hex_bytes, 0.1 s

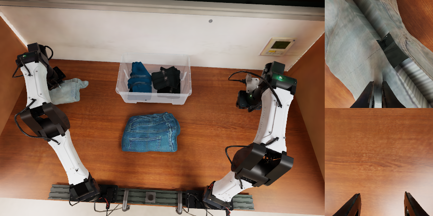R 354 657 352, 0 97 24, 100 1 -4, 41. L -498 735 494, -18 96 20, 69 -2 72, 9. Camera 893, 2 89 45, 100 -2 0

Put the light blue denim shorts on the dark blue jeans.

8008008008008008008F982A82A72B7DC8687F8FFF
